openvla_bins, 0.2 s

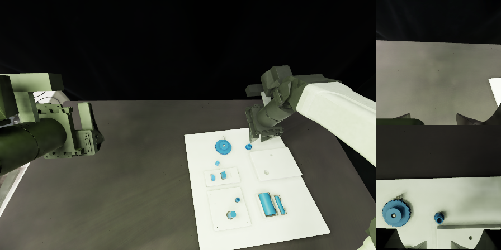R 233 52 535, -2 34 94, 100 -8 5, 36. L -242 36 374, -3 -24 97, 100 -3 2, 72. Camera 564, 0 -56 -83

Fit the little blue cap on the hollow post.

128 130 141 129 128 128 121 128 128 128 128 128 128 249
